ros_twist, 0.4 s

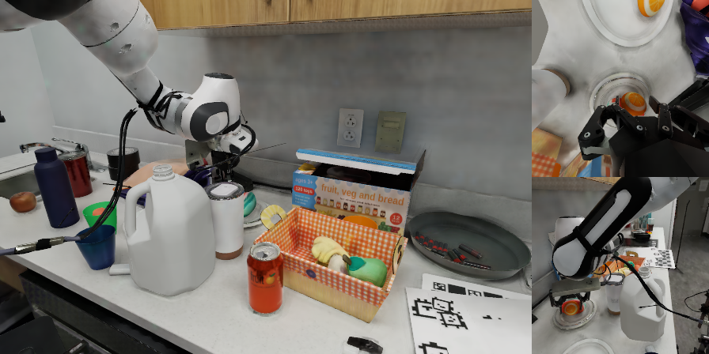R 662 308 60, 13 15 -98, 49 85 20, 69. Camera 178 -348 448, 64 67 -38, 72 -70 -1

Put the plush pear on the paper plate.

twist: {linear: {x: -0.002, y: -0.025, z: 0.104}, angular: {x: -0.03, y: -0.23, z: 0.00}}
gripper: {position: 0.068}
